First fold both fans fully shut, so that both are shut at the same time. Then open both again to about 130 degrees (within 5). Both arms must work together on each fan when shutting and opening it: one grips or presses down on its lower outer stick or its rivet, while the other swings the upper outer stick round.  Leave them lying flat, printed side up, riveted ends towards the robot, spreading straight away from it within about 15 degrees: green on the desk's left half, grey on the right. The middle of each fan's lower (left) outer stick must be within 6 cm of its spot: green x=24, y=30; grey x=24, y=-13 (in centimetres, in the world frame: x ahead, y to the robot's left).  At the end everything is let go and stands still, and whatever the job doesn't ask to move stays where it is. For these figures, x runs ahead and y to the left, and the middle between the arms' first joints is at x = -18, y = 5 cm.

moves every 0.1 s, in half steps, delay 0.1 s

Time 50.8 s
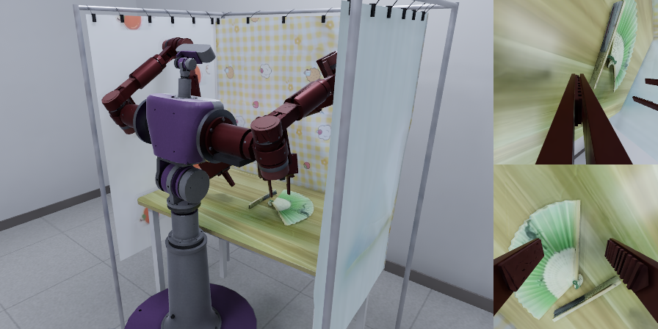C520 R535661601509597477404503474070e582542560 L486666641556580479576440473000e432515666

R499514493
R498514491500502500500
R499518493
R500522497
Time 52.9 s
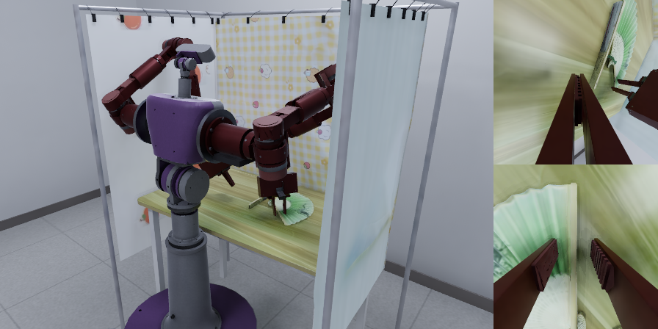C520 R536680597509597477403503476034e582552565 L486666641556580479576440473000e432515666

R500500500500500500491
R500500500500500500491
R500500500500500500491
R500500500500500500491
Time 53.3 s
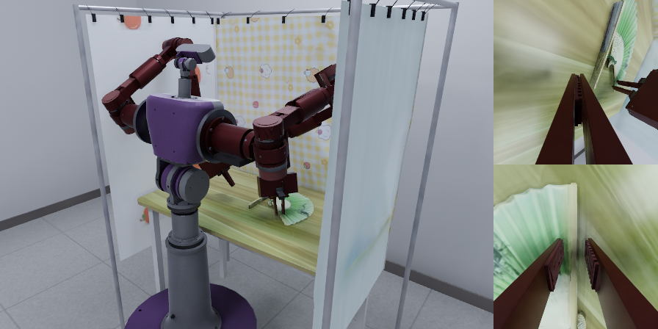C520 R536680597509597477403503476021e582552565 L486666641556580479576440473000e432515666

R500500500500500500491
R500500500500500500493
hold
hold
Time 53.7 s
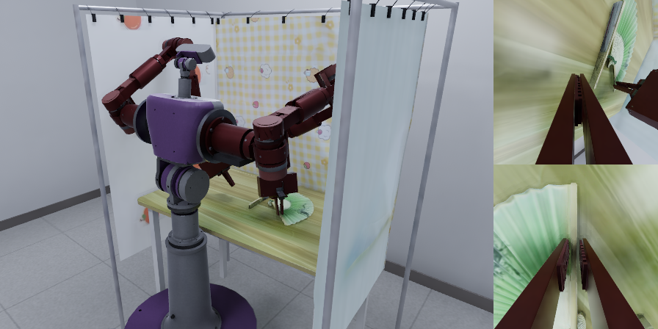C520 R536680597509597477403503476011e582552565 L486666641556580479576440473000e432515666

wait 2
R500504500
R500508500
R500506500
hold
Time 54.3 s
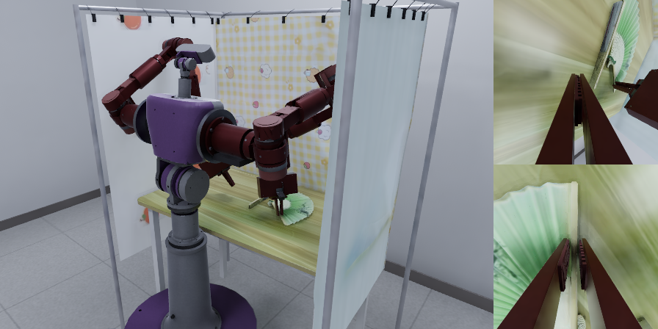C520 R535681596509597476403503476010e582553565 L486666641556580479576440473000e432515666

R500500500500500500495
R500500500500500500495
R500500500500500500495
R500500500500500500495
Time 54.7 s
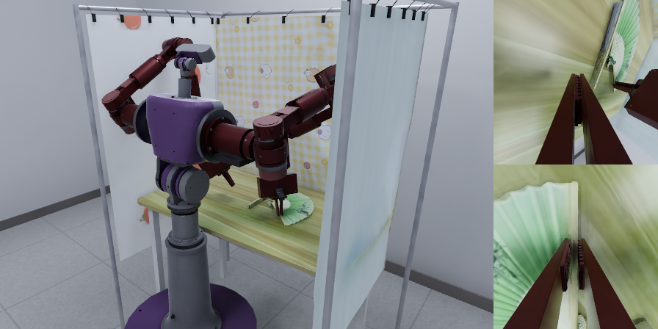C520 R535681596509597476403503476007e582553565 L486666641556580479576440473000e432515666

R500500500500500500495
R500500500500500500506
hold
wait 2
R499490498 L510500494
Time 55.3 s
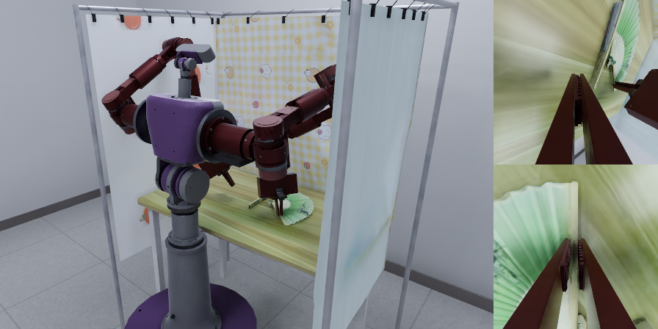C520 R535681596509597476403503476007e582553565 L486666641556580479576440473000e432515666

R496482495500504500500 L521498488
R479486484501520502500 L542498475
R464492470503534500500 L557500465
R460496466500536500500 L566500457
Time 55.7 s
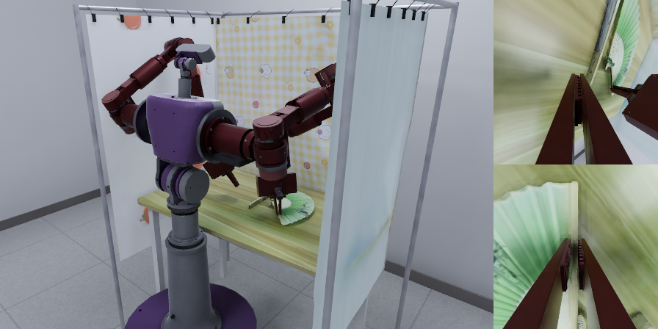C520 R533679594507597476401504487007e583551564 L492666638556580479576440473000e434515663

R460498466498534501500 L576500451
R476508478500520500500 L578500450
R491518492500508500500 L579500448e528522489
R497512497 L579500451e527526495
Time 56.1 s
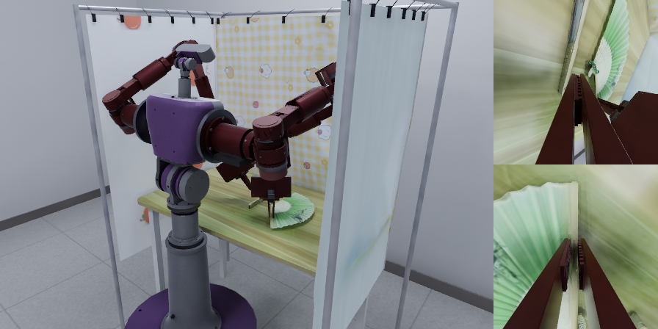C520 R526679588501597475400503506007e583550563 L507665629556580479575440473000e439517658

R499504498 L579502451
Re491492505 L566514460
Re491490505 L551528467
L528532484
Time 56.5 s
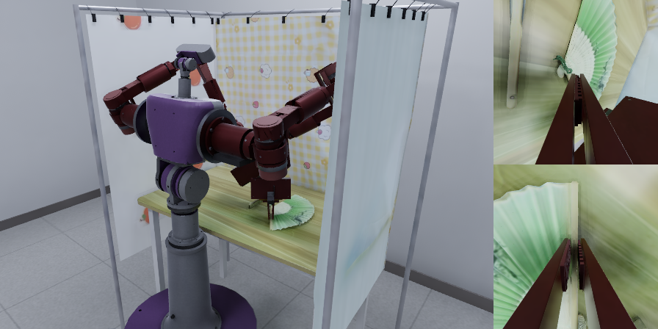C520 R525681588501597475400503507007e582551564 L524667619556580479575440473000e446524655

L511530491
L503516497
hold
hold
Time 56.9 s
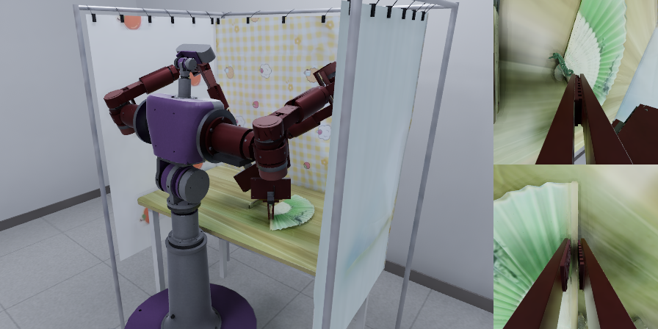C520 R525681588501597475400503507007e582550564 L527672617555581479576441472000e451528653

hold
L506508500
L511518504
L514524504
L515526503
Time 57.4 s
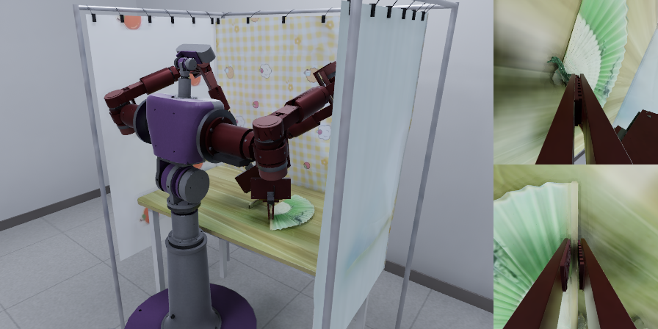C520 R525681588501597475400503507007e582550564 L529674618556580479576440473000e452530654

L507520502
L503512500
L502506499
L500506500
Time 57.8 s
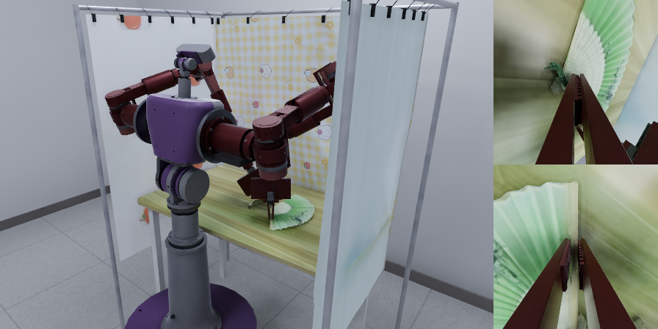C520 R525681588501597475400503507007e582550564 L530678618556580479576440473000e453534655

L498506501
L500506500
L500506500
L498508501e502510512
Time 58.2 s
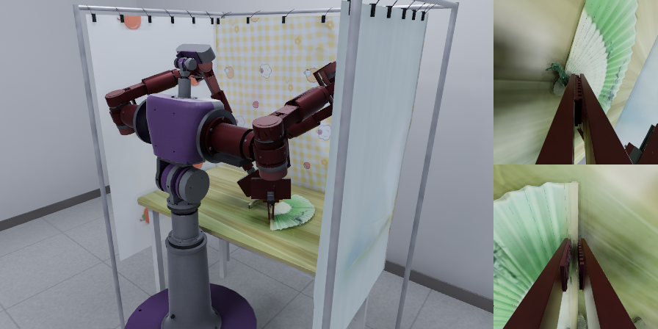C520 R526681588501597475400503508007e582550564 L531678618556580479575440473000e454535654

L500504500e500508513
hold
hold
hold
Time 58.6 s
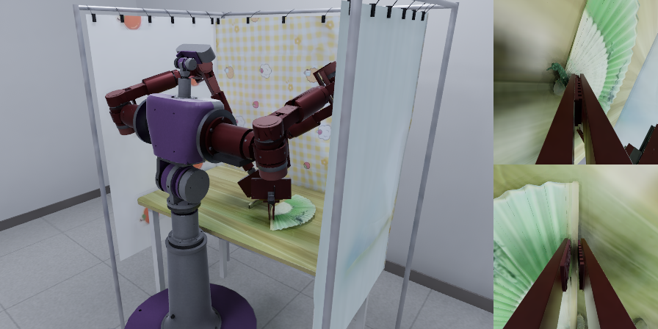C520 R526681588501597475400504508007e582550564 L531679618557580478575439473000e454536656

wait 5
L497502500
hold
hold
hold
R506500500500494500500
R510500499500490500500
R513500500499488498500
R514500501500486497500
R518500500502480499500
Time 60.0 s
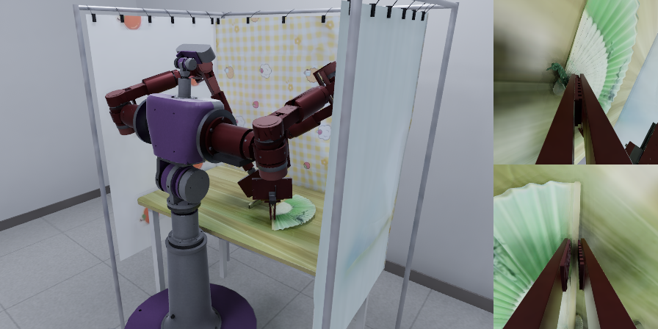C520 R528681587503597475400504500007e582550564 L531679618557580478575439473000e454536656

R524500501500476500500
R529500504499472498500
R534500506500468497500
R535500510502464499500
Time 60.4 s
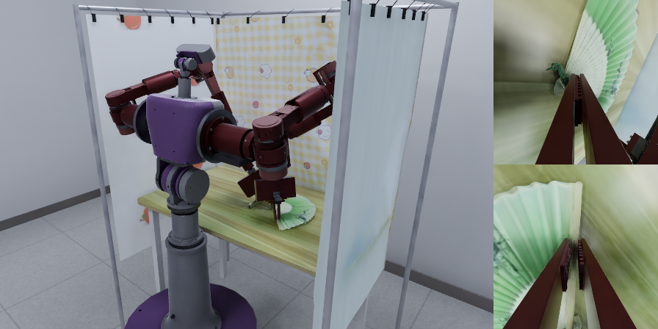C520 R533681588509597476402504480007e582549564 L531679618557580478575439473000e454536656

R540500513502460499500
R541500518502458499500e495484497
R500500500500500500500
R500500500500500500500
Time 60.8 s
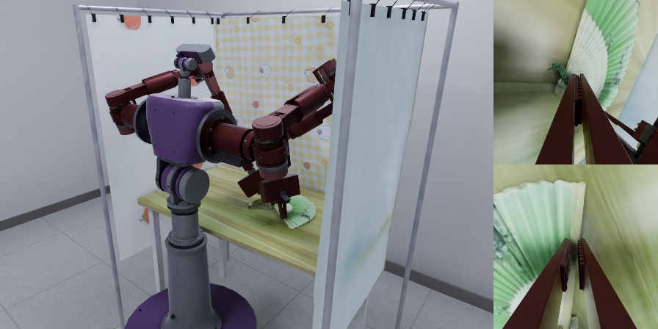C520 R539681589514597479410504458007e582547563 L531679618557580479575439473000e454536656

R516502513501474502500
R510500505500494500500
hold
hold
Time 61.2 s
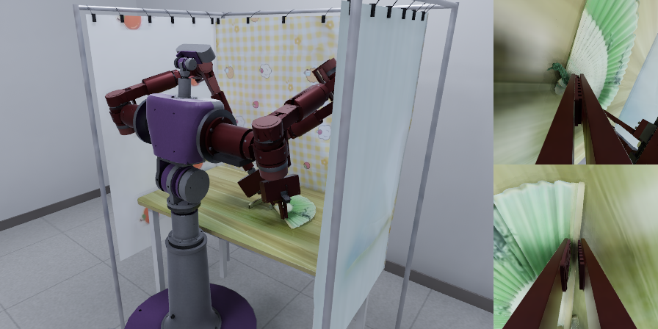C520 R540681589514597479410504457007e582547563 L531679618557580479575439473000e454536656

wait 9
R504500502502494499500
R508500504502490499500
R511498507500488500500
R512498508500484500500
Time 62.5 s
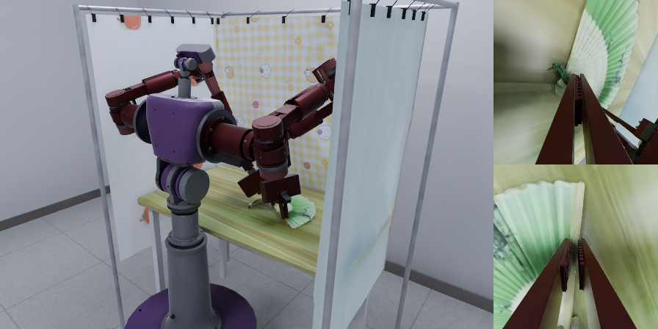C520 R540681590516597480411505454007e582547563 L531679618557580479575439473000e454536656

R516500510502480499500
R520500514502476499500
R523500517502472499500
R527500522503468497500
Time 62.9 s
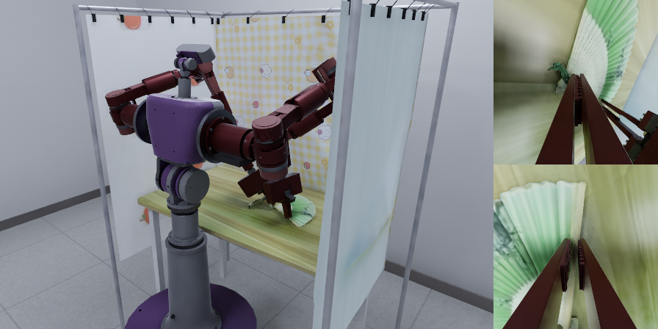C520 R545681592520596483420506440007e582546563 L531679618557580479575440473000e454536656

R526500525503466497500
R500500500500500500500
R500500500500500500500
R504500515503486500500
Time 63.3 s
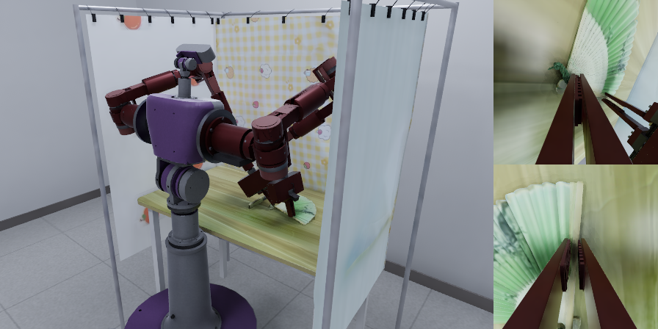C520 R548681594522596486426507433007e582546562 L531678618557580479575439473000e454536656

R503500503
hold
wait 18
R501498504500494500500
R505496506500492500500
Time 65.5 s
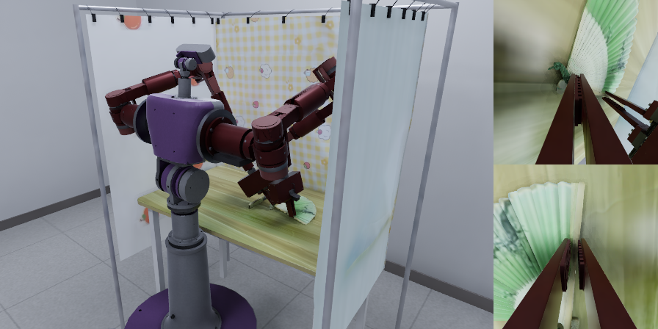C520 R549681595523596487430507429007e582546562 L531679618557580479575439473000e454536656

R508498509500488500500
R509500513500484500500
R511500517500480500500
R512500521501478502500
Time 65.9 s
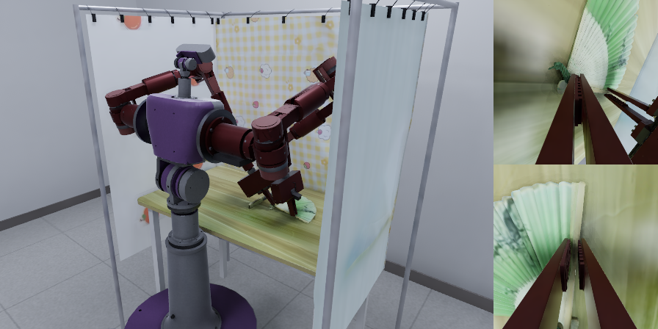C520 R551681596525596489438507422007e582545561 L531679618557580479575440473000e454536656

R514500525503474500500
R515500527502470499500
R513500531503468500500
R514498535503466500500
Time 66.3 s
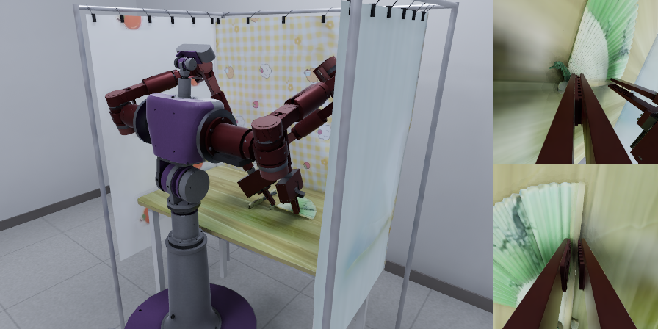C520 R555681601527596495456508411007e583545561 L531679618556580479575440473000e454536656

R511498535503466500500
R507500536503466500500
R504500536501466502500
R503500537501466502500
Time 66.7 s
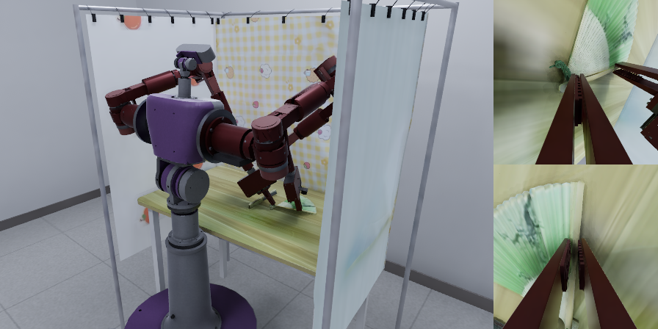C520 R558680610527596504481509402007e583544560 L531679617556580478575440474000e454535656

R500498537503466500500e494492502
R499498535503466500500e494492502
R496498535501466502500
R493500535501466502500
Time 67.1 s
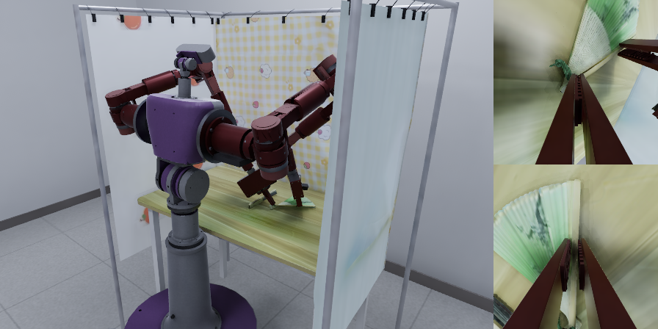C520 R559680618525596512508511401007e583543560 L531679617556580478575440473000e454535656

R489500533501466502500
R487500532501466502500
R487500532501466502500
R483498533501466502500
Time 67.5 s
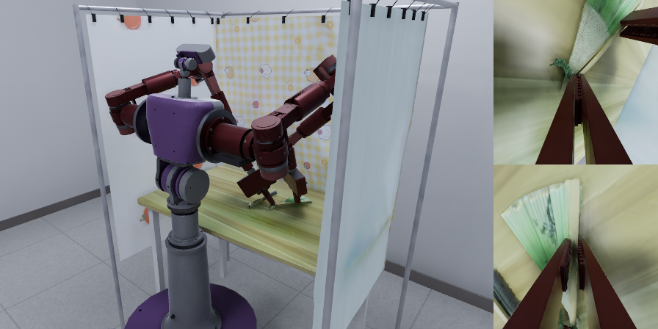C520 R558679626521596520534512407007e583543560 L531678617556580478575440473000e454535656

R481498530501466502500
R479498528501466502500
R478498527500468503500 L500502503
R477498525500468503500 L500502503
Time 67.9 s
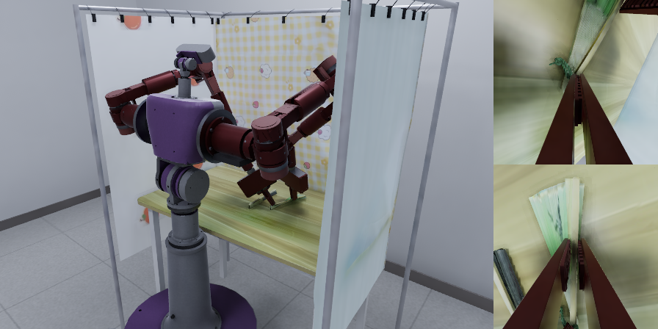C520 R554679633514596525557513419007e583544560 L531678617556580478575440473000e454536656

R477498519501474502500
R479500515501478502500 L497504503
R483500511500480503500 L497502503
R485502507500484503500 L500502503
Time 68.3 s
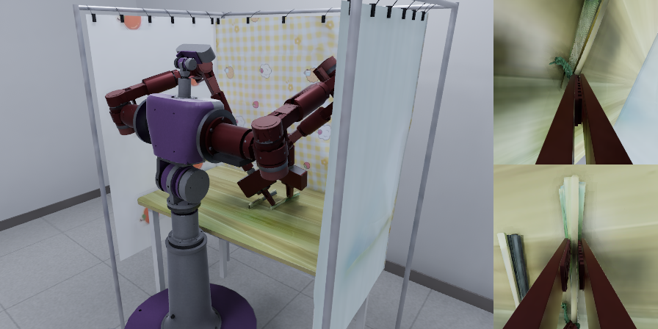C520 R550678638508596528572514432007e583545561 L531678617556579478575439473000e454536656

R487502506498490501500 L500502503
R490502503498492501500 L498502501
R493502501 L498504504
R496502498 L498502504
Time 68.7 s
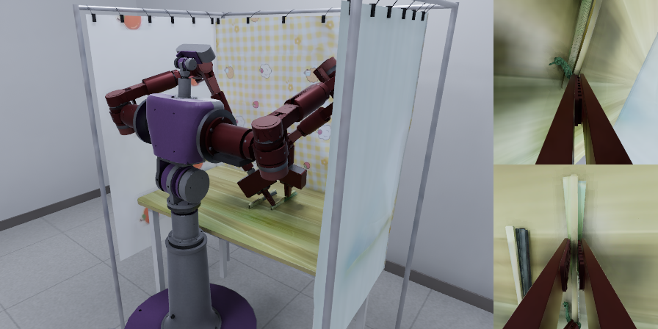C520 R549678640505596528577514438007e583545561 L531679616556579478575439473000e454536656

R497500497
R497500497 L498502504
R497502497 L498504504
R496502498
R495500497
R497500497
R497502497
R496502495
R497502497
hold
R497500497
R500502494500504500500
R504502492500508500500
R507502489498512501500
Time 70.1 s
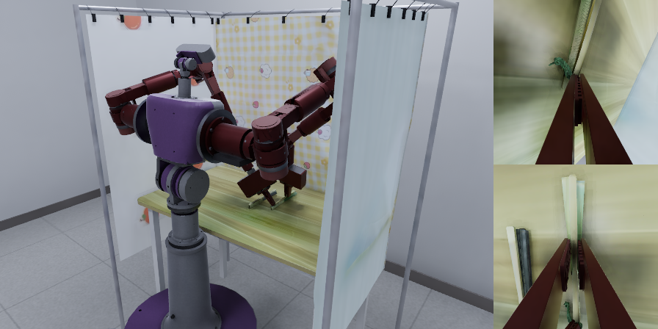C520 R549678640506596528576514437007e583545561 L531679616556579478575439473000e454536656

R508504488498514501500
R511504485499518498500
R514502483499524498500
R515502477498528501500
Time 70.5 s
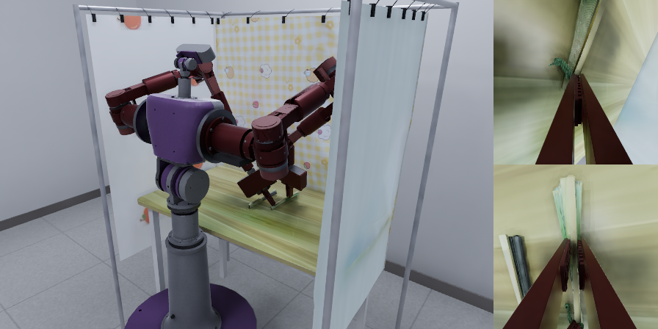C520 R551678638509596527567514427007e583545561 L531679617556579478575439473000e454536656

R516504473498530501500
R518504469497534500500
R518504466497538500500
R517504462499542498500
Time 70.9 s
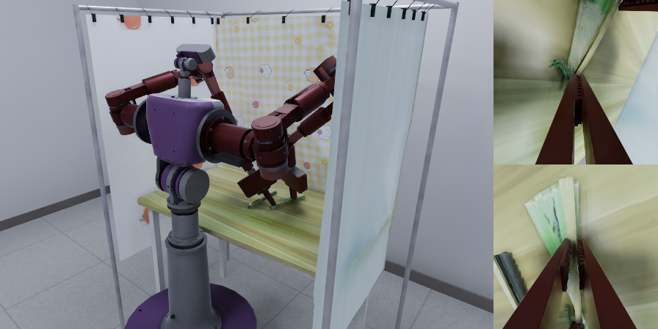C520 R555679632516596523547514413007e583544560 L531678617557579478575439473000e454536656

R515504459497544500500
R511504457497542500500
R506504455497542500500
R502502453497542500500
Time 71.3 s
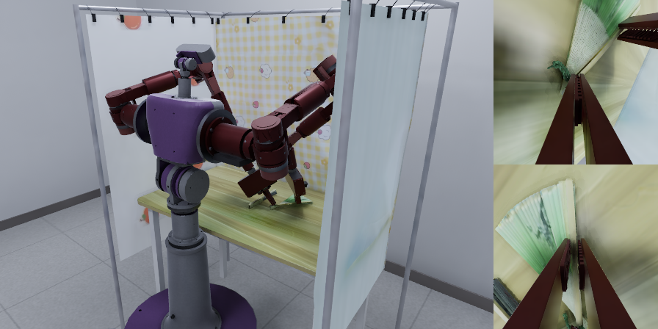C520 R559680623523596515514512402007e583543560 L531678617557579478574439473000e454536656

R500502453497544500500
R495502454498544501500
R492500454498542501500
R490500454496542501500
